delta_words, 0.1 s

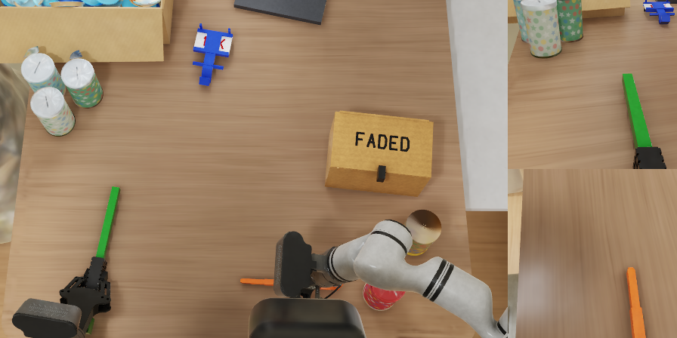R 63 1305 249, -37 93 3, 8 0 100, 10. L -284 1306 258, 13 59 80, 99 0 -17, 23. Camera 1324, 0 94 34, 100 0 0

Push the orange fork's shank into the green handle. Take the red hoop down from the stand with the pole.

R right 0 tipaway 0 close 10 L left 1 up 1 close 23
